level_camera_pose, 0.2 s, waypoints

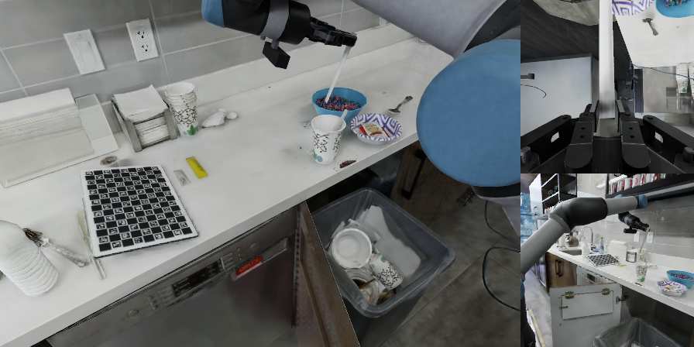R 172 202 684, 90 34 27, -28 0 96, 20. Camera 524, -3 64 77, 100 5 0
R543550421590534527472500596020

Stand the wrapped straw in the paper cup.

R543573423590534527471501596020
